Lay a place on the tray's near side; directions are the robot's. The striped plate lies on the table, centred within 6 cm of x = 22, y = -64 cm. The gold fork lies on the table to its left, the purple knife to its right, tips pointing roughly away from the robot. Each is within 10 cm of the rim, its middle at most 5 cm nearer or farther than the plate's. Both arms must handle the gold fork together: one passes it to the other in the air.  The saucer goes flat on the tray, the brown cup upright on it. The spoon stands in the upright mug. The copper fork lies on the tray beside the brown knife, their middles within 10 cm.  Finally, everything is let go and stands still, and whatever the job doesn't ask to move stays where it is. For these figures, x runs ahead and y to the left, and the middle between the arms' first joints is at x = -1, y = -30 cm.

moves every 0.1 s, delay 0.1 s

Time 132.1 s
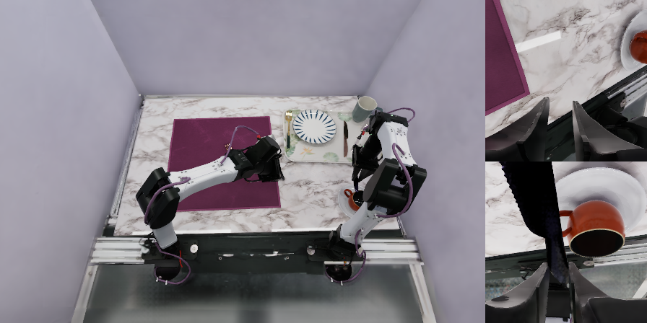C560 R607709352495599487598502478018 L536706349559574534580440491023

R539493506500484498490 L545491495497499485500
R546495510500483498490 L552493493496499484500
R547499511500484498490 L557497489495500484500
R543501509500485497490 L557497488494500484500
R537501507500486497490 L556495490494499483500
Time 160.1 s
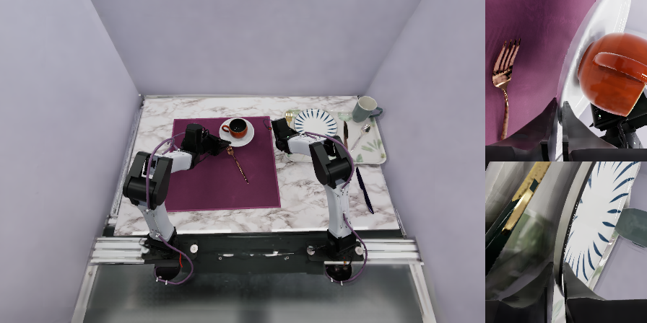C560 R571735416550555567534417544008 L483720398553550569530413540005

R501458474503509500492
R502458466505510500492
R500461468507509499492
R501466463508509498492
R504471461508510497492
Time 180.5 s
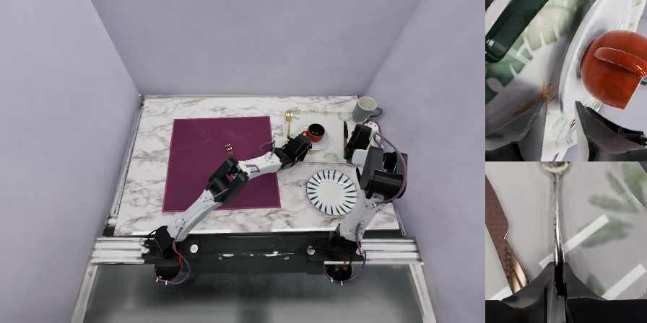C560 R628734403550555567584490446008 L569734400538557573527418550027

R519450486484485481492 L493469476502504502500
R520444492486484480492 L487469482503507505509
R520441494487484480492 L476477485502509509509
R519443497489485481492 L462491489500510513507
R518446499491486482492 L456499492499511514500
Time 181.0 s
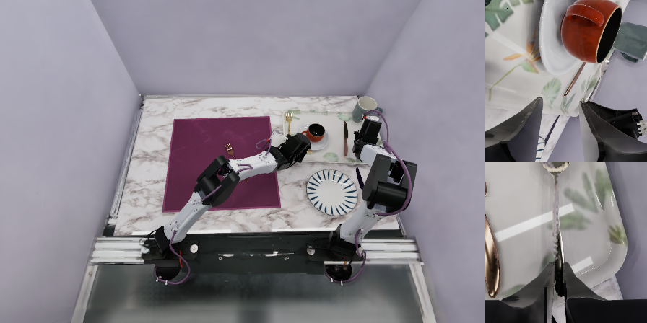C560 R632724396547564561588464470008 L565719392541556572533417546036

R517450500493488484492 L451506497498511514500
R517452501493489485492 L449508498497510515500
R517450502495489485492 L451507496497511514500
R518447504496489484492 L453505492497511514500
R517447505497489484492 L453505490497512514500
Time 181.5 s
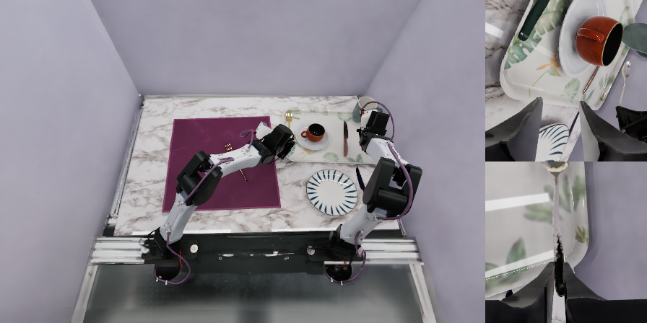C560 R636715393547568557585448492008 L547715391540561568548423541036

R516447506497490484492 L452504491497512514500
R516448507497490484492 L451505492496512514500
R516450507497490484492 L450506492496512515500
R516451507497490484492 L450507491496512515500
R517452507497491484492 L451508489495512515500
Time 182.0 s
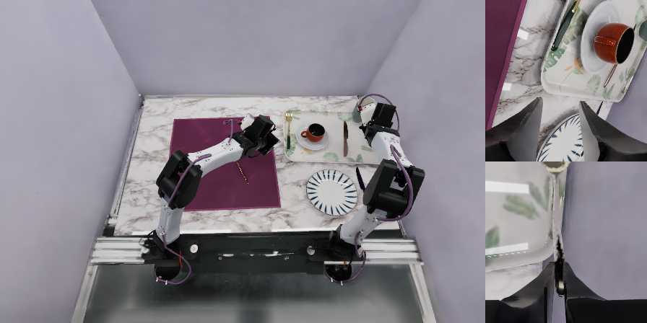C560 R638705394546569556578438512008 L530709391539566564562430535036

R517453507496491484492 L452508488495512515500
R517455508496491483492 L452507488495512514500
R517457509496492483492 L451508488495512514500
R515462510495492483492 L451508488494512514500
R514466512494492483492 L451507489494512514500
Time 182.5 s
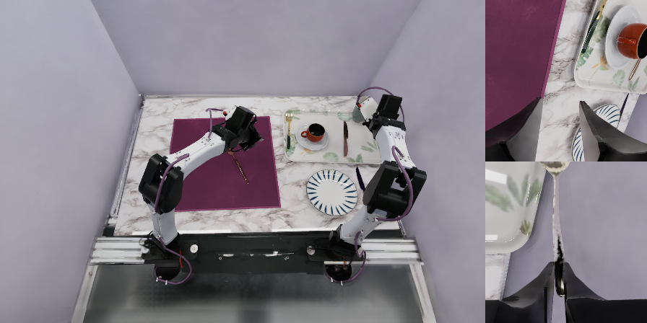C560 R640695396547568556566430529008 L512703390537571560574439528036

R512469514493492484492 L452507489494512514500
R510472516492492484492 L453506488494512514500
R509473517492492484492 L453504488494512514500
R506473518493492484492 L455502489495512513500
R504473519493491484492 L455499491495512512500
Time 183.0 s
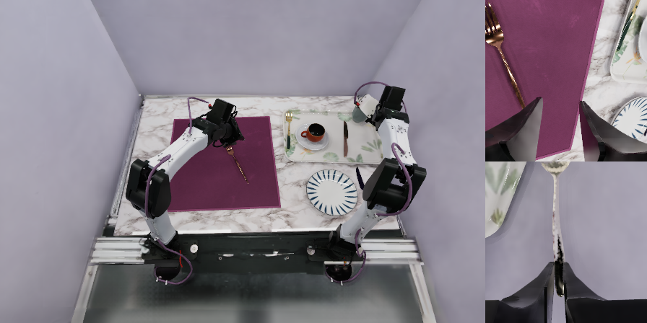C560 R643689399550568553551427545008 L493700388531577555585451521036

R504473520493491484492 L455496493496512512500
R505473520493492484492 L456494494497512511500
R504474521493492484492 L456495494497513511500
R503475521493492484492 L456497494496513511500
R502475521493492484492 L457498494496513511500
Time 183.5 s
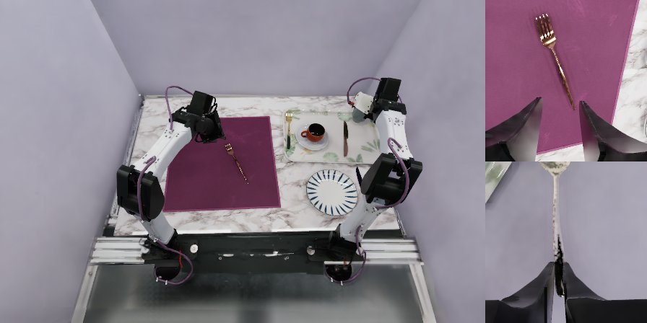C560 R642684405552568551534428561008 L475696388526581552592463512036

R501476522492491484492 L456500495496512510500
R501476523492491483492 L455502494496512510500
R501477522492491484492 L457502495496512509500
R499476525491490482492 L457502496497511509500
R498475527489489481492 L458503497497511509500
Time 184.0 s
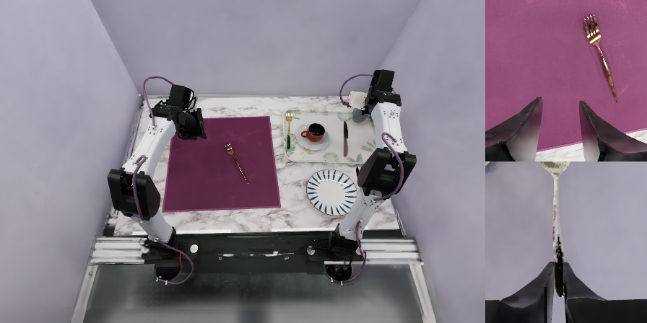C560 R640680413554568550515434574008 L457694387520585549597476503036

R497474530489488479492 L466504498497508506500
R497475531488487479492 L474504499497506504500
R498480528487487479492 L488505499497504501500
R499483525488488480492 L497506499497504500500
R501493522491493485492 L502506499497503499500
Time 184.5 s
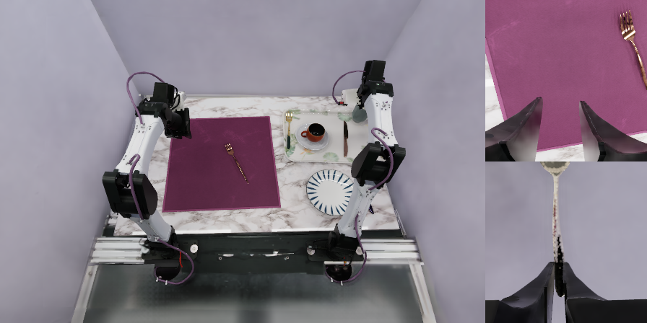C560 R637676424557566549489447584008 L444693387515586548599484498036

R502501520495497491492 L502506500497502498500
R504512519498500494492 L502506500497501498500
R506522517498502496492 L503506500497501498500
R506529515497502497492 L502506501497501498500
R507529515498502497492 L501506501
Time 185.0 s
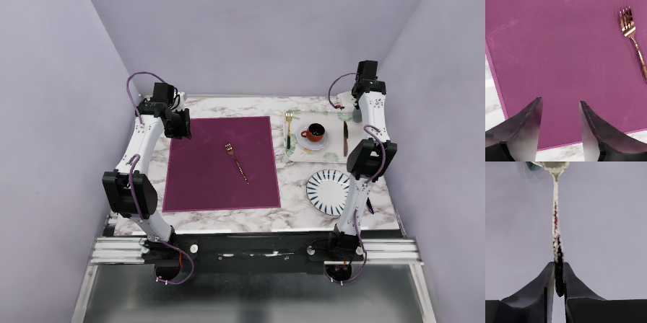C560 R636684431557568546480457588008 L445693387516586548599484496036

R506519513500502497492 L500506502
R506510512502502496492 L500508502
R506504512504502496492 L500508501
R506503513504502496492 L500505500
R506502513504502496492
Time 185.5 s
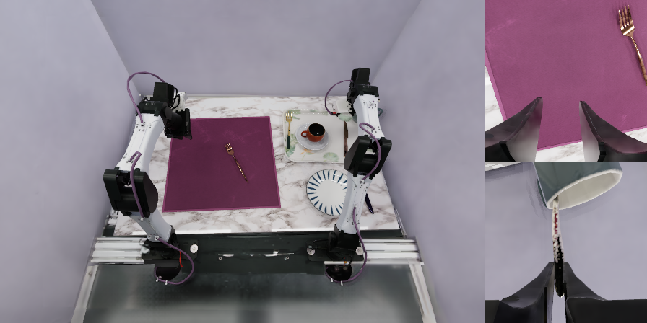C560 R637696433557572540481465592008 L445694387518587546598482496036

R506501512504502496492
R506497509504502496492
R506495508505502496492
R506493509505502496492
R506495509505502496492
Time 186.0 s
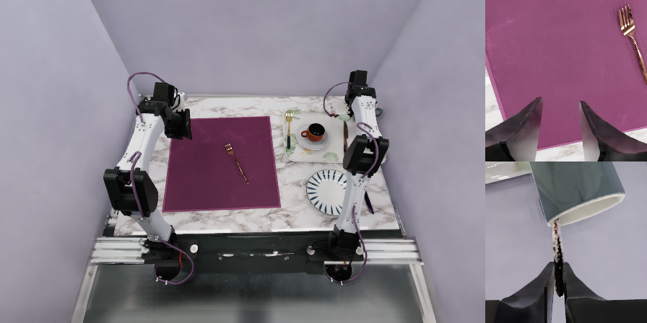C560 R637701434556573538481466592008 L445694387518587546598482496036

R506498510504502496492
R506498509504502496492
R506497508504502497492
R505497506503502497492
R505497506503502497492
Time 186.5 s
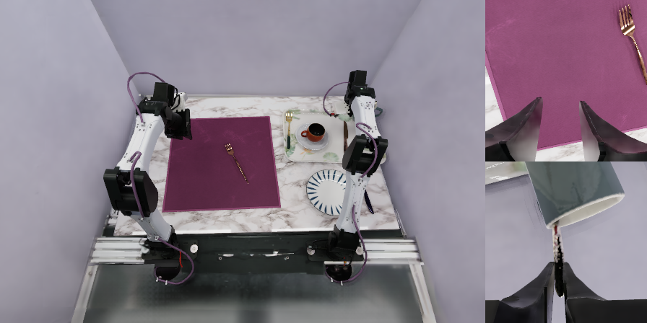C560 R637701436557572539481466592008 L445694387518587546598482496036

R504497505503501497492
R504496504503501497492
R504497504503501497492
R503497504503501497492
R503498503502501498492
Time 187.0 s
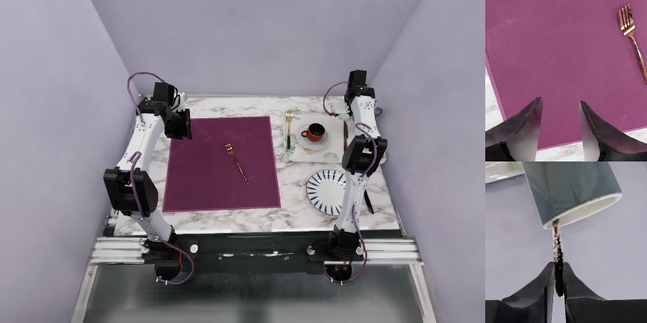C560 R638701437558571540481465592008 L445694387518587546598482496036

R502499502
hold
hold
R500496500
R500496500
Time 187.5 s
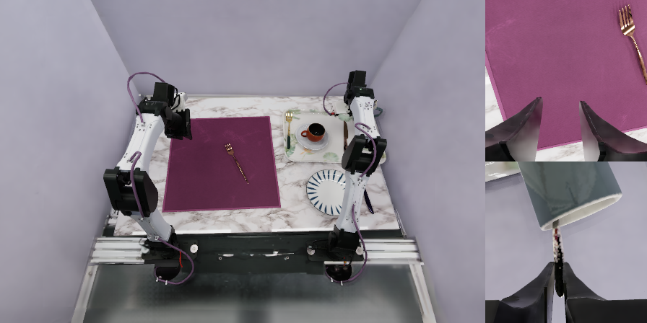C560 R638701437559570540481464592008 L445694387518587546598482496036

R500497500
R500496500
R499497500
R499497500
R499497500
R500497500
R500497500
R500497500501500500522
R499497500501500500522
R500497500501500500520
R500497500
R500497500
R500497500
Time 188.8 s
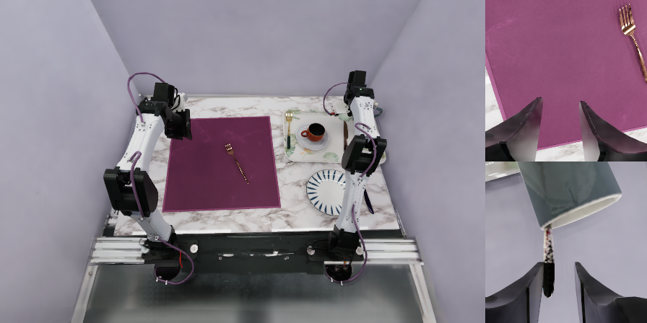C560 R638701437559570540481464591029 L445694387518587545598482496036

R500497500
R500498499
R499498500
R499498500
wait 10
R495491497502501500500
R489484495504501501500
R481477488505503505500
R472473482506505509500
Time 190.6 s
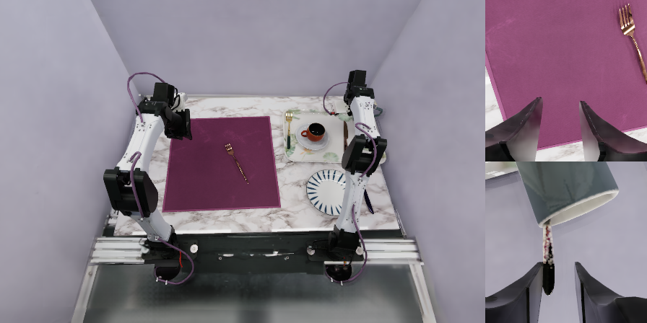C560 R638700437559570541481463591029 L445694387518587546598482496036

R464480478506507512500
R458491475504508515500
R460503477502508515500
R458512478501508516500
R457518478501508517500
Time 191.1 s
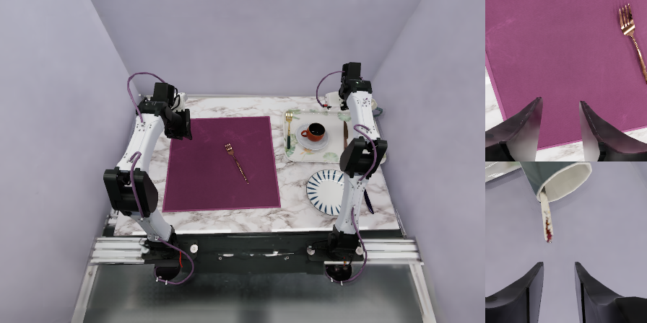C560 R625689431554571544490453588029 L445694387518587546598482496036

R456519478501508517500
R453516479503508517500
R452513480505508517500
R453514480506508517500
R453516481506508517500
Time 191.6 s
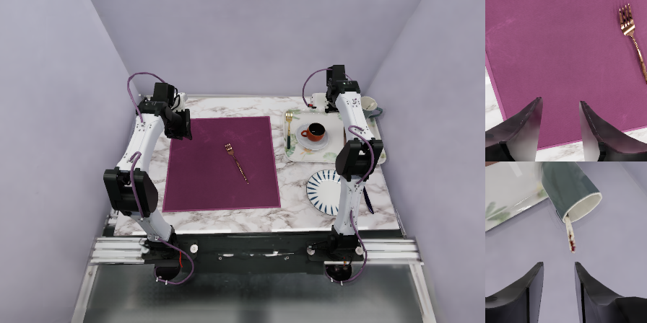C560 R608692425545578544503449586029 L445694387518587546598482496036

R453517484506509518500
R454517487507509518500
R453519488508509518500
R453520487507509518500
R453519488508509517500
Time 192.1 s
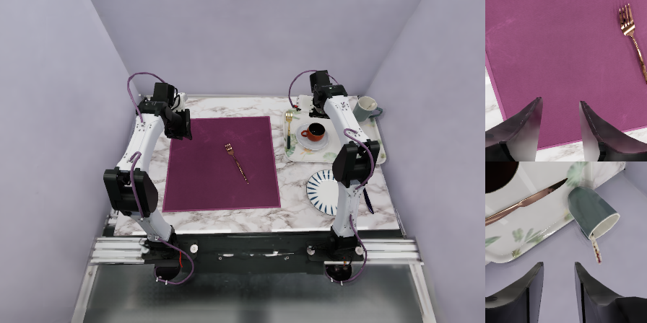C560 R591696418536582545518446583029 L445694387518587546598482496036

R453517490509509518500
R453519489508509518500
R453519489508509518500
R454519488507509518500
R453521486506509517500
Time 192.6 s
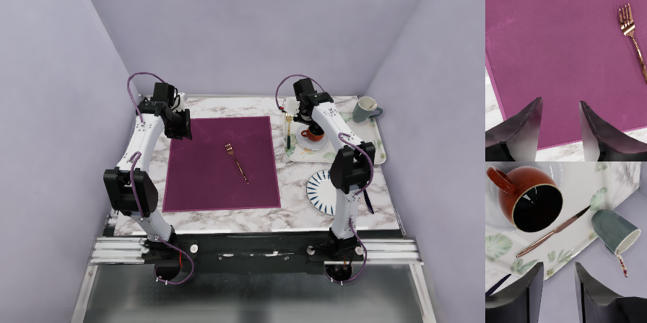C560 R574700413526583549532444577029 L445694387518587546598482496036

R454521485505509517500
R454521484502510517500
R454521483500511517500
R454521482497512516500
R454524482495513516500
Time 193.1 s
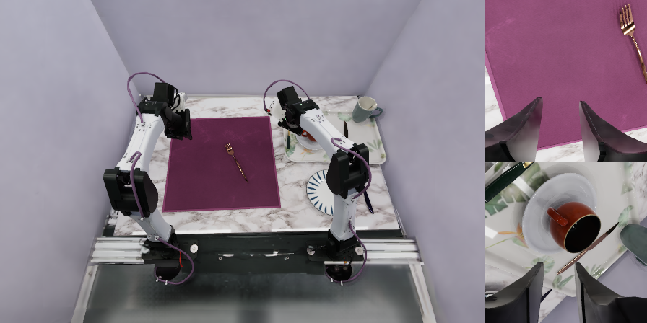C560 R558705407517584551546447571029 L445694387518587546598482496036

R453526481493513516500
R453528483492513515500
R453533483491513514500
R453536482490512513500
R453536481490512513500
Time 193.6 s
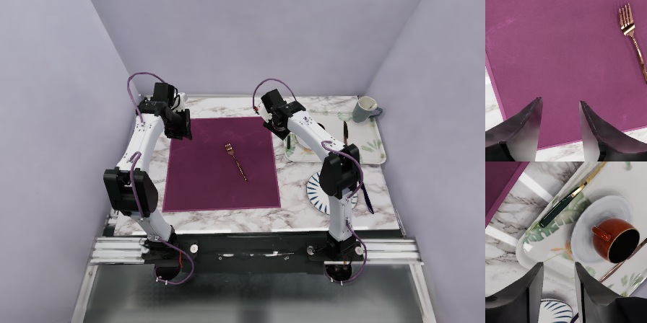C560 R541707401508587549562457565029 L445694387518587546598482496036

R453534481490512513500
R452532482490512514500
R453531482490512513500
R453531481490512513500
R453531480490512513500
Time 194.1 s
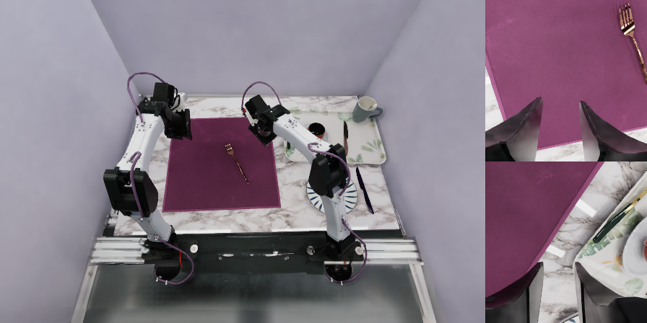C560 R524712396499589545574471560029 L445694387518587546598482496036

R453531480490512513500
R452531481490512512500
R453530482490511512500
R456530483490511511500
R468528485491509508500
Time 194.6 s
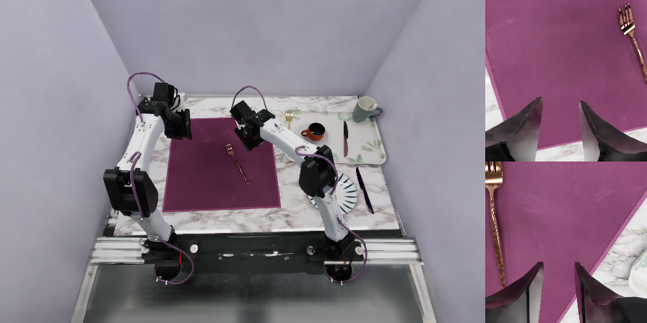C560 R507717390490591541584486553029 L445694387518587546598482496036

R473525487492508507500
R477524489492506505500
R477523491493505505500
R477523492493504504500
R481524491493504503500
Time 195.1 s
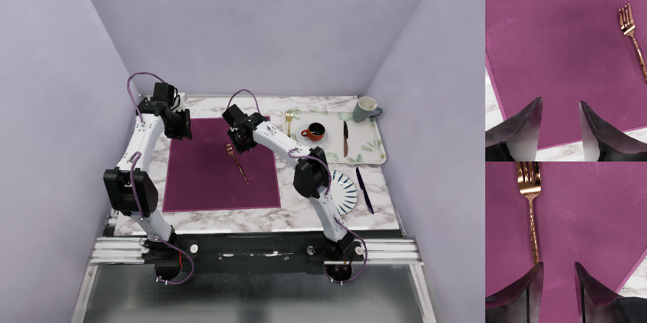C560 R498719387485591539588495547029 L445694387518587546598482496036

R484523493494503502500
R487523493494503501500
R488523493494502501500
R487523493494502501500
R488523493494501501500
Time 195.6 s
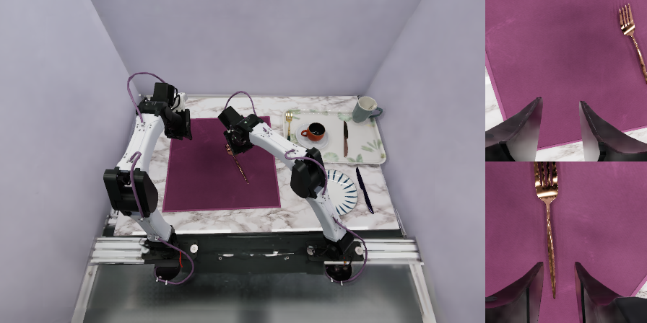C560 R494720386483591538589498545029 L445694387518587546598482496036

R489522494495501500500
R492522495495501500500
R493521496495501500500
R495521497495501500500
R495521497495501499500
